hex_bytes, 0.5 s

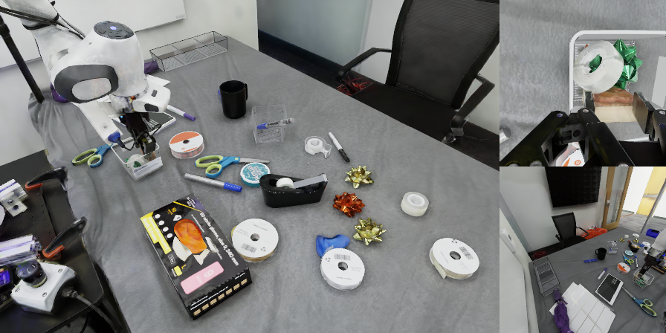R -319 543 688, -15 98 16, -61 -22 76, 43. Camera 608, -4 67 74, 100 5 0

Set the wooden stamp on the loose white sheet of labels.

7F68017FA8008008007FB
